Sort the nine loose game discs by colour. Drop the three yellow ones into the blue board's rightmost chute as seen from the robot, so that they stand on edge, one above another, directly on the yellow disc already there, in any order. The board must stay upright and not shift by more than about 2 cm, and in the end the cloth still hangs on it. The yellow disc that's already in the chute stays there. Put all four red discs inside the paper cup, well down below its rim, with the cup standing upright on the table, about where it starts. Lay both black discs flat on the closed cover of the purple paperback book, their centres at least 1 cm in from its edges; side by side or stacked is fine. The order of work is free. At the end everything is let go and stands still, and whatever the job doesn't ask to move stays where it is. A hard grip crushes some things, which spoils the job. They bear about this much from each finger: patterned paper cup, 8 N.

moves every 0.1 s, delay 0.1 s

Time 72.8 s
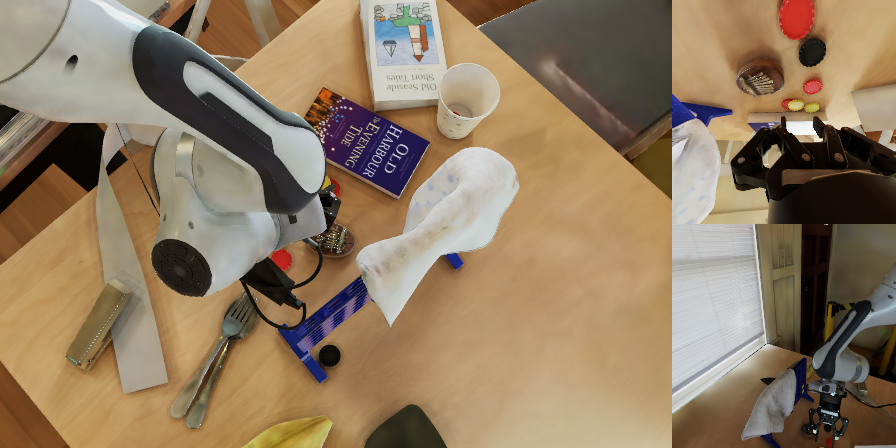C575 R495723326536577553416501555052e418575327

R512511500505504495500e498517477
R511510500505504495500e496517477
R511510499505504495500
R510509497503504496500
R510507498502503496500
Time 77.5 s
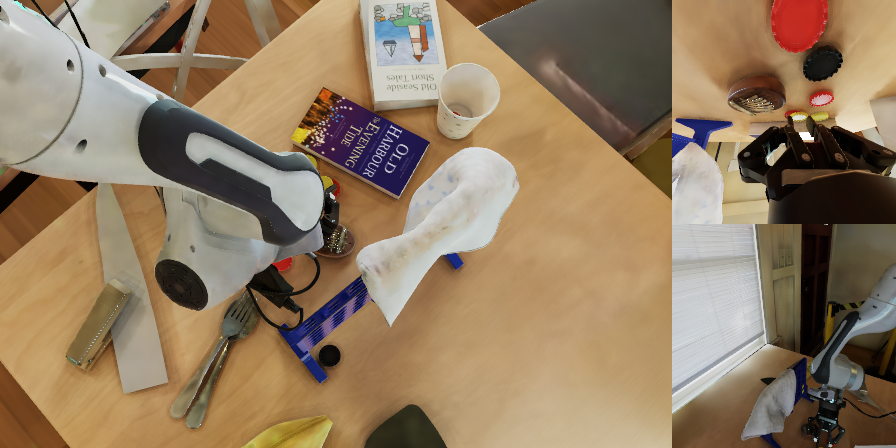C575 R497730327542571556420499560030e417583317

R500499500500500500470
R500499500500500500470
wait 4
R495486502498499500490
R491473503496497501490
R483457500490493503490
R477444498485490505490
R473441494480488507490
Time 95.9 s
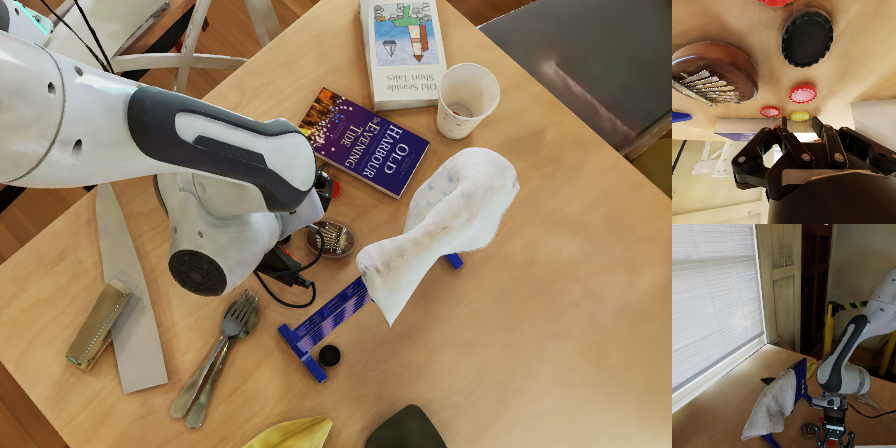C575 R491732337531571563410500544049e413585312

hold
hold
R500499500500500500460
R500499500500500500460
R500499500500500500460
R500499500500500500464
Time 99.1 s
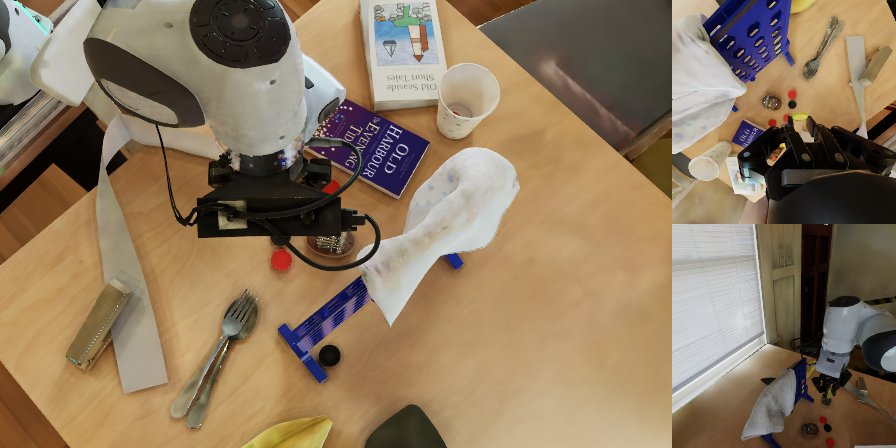C575 R483685305499599489400499495030e397553355

R500467468480484493490
R501469469481484492490
R501470468481483492490
R501470467481483492490
R502470467481482492490
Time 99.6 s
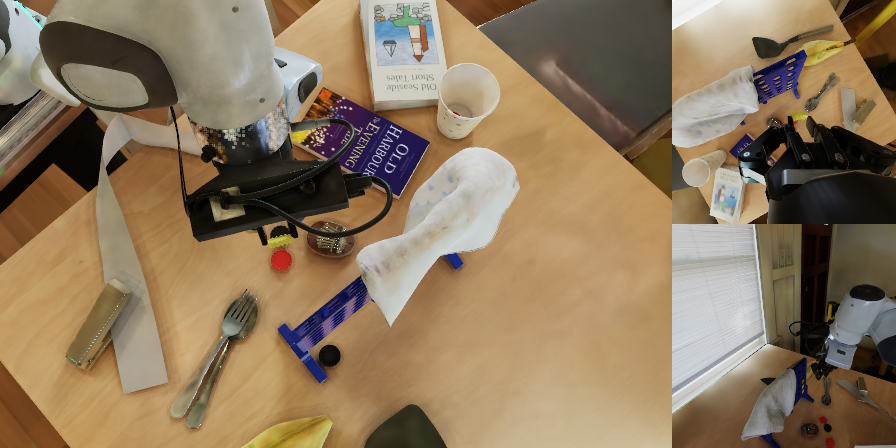C575 R486673290514592464404503471030e391552360

R502470468481482492490
R503470469482483491490
R506476469482484491490
R508482470484485491490
R508488477488489493490
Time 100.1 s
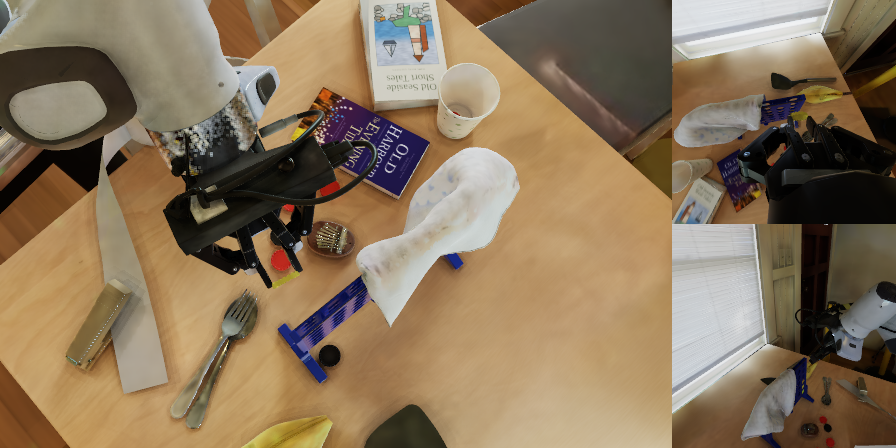C575 R487664278532579448414500448030e389551359

R514497480492491494490
R518504484495494495490
R521508487497495495490
R520510489499496495490
R518509490499497495490
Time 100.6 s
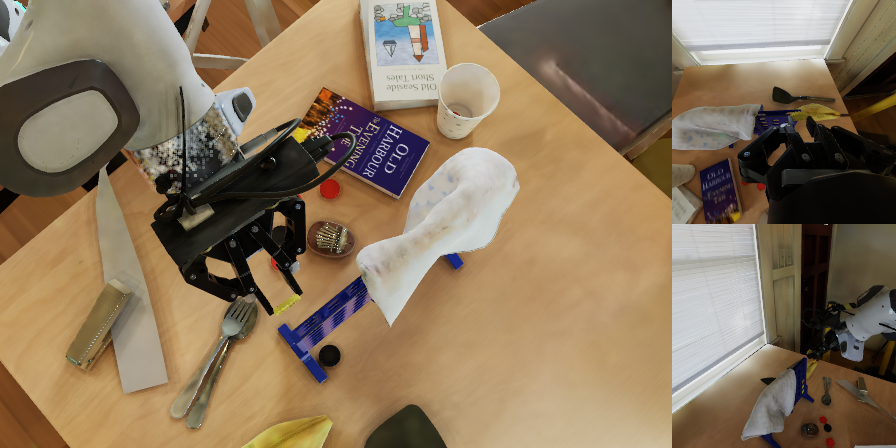C575 R488664272539573443419497441030e390552354

R517507491500497496490
R516506492500498496490
R515505492500498496490
R514505493499498496490
R511503494500499497490
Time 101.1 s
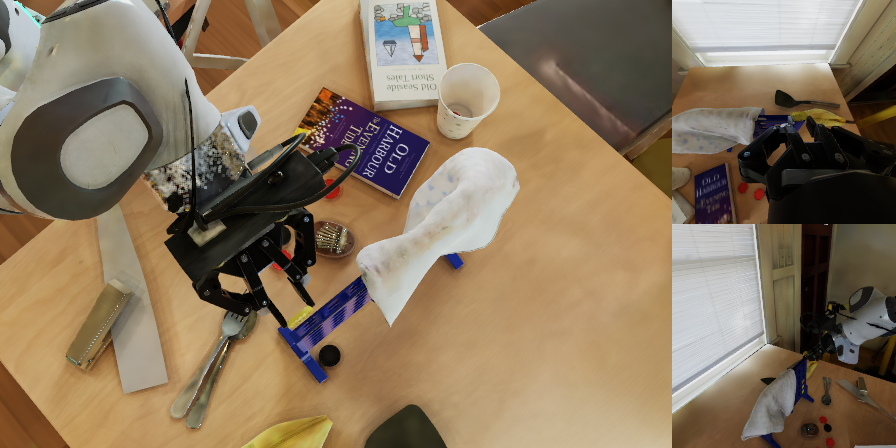C575 R491667269543570443422497437030e393554348

R510501496
R508500497
R507499498
R506499498
R506499498
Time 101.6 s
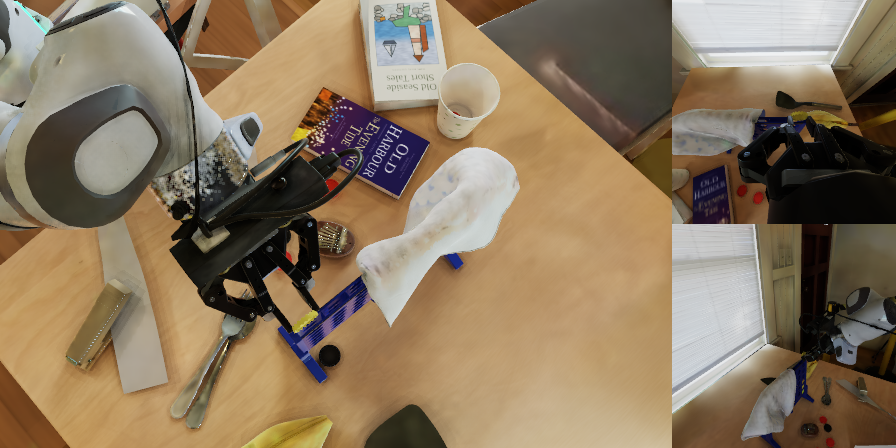C575 R492668269544570443422498437030e394555346

R505499499
R504500499
R502500499
hold
hold
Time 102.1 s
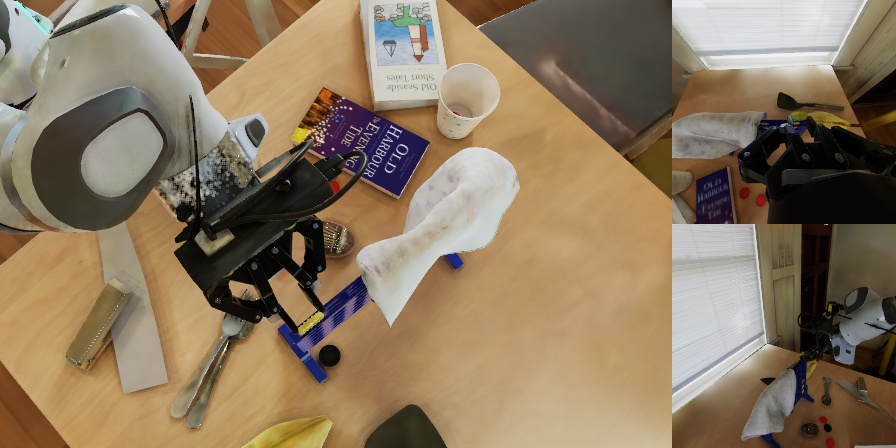C575 R494668268545569444422499437030e394555346

hold
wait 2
R499502501
R499505501
R499507502501500500490
R499508501
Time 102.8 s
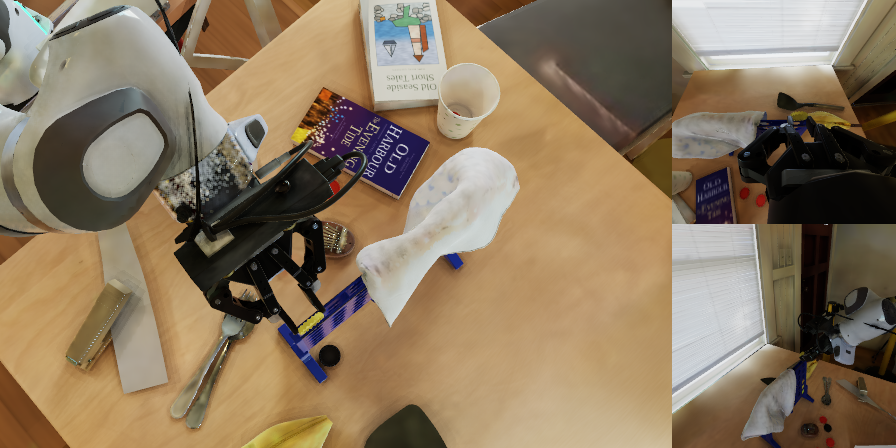C575 R494669269545569444422500437030e394555345

R499507501
R499506500
R500504500501500501490
R500504500
R500503499
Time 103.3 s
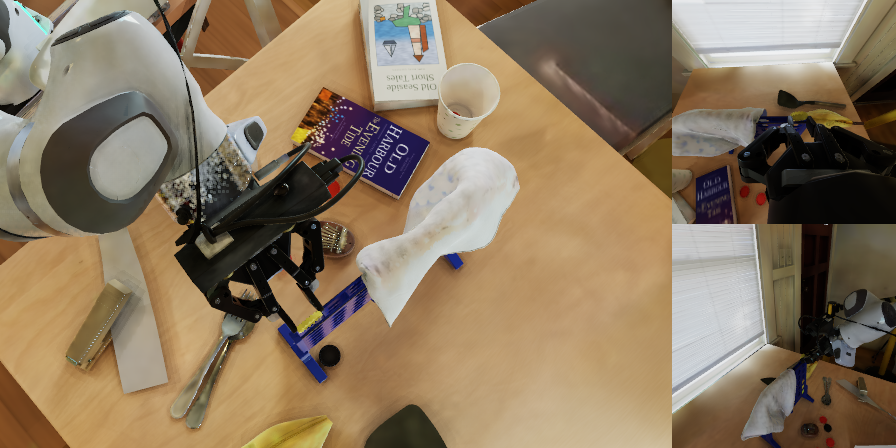C575 R493671269545570445422500437030e395556344

R500503499
R500503499
R500503499
R500503499
R501502498
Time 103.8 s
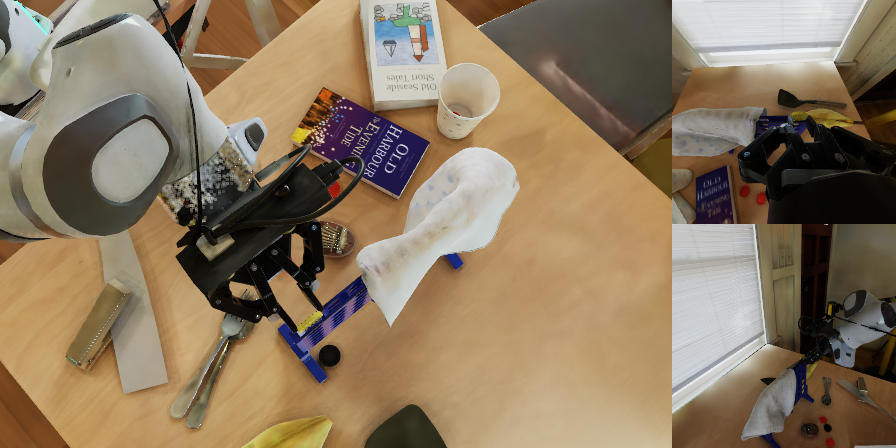C575 R493671269545570445422500437030e395556344

R501502498
R500502499
hold
hold
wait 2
R500500499500500501514
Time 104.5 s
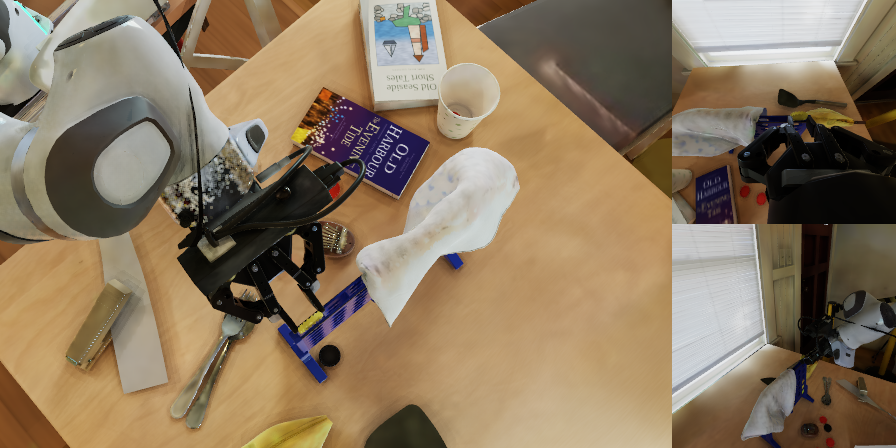C575 R494672269545571445422500437030e395556343

R500500499500500501511
R500500499500500501511
R500500500501500500505
hold
hold
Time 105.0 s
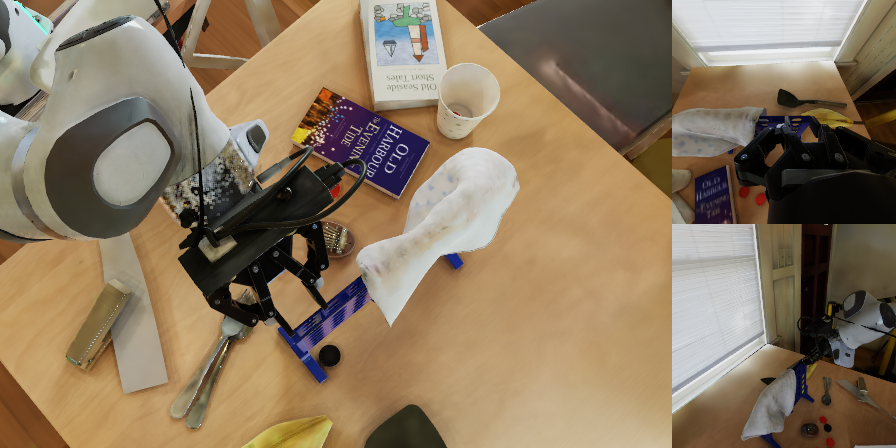C575 R494672269545571445422500437041e395556343

hold
hold
hold
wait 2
R500486501
R500472500
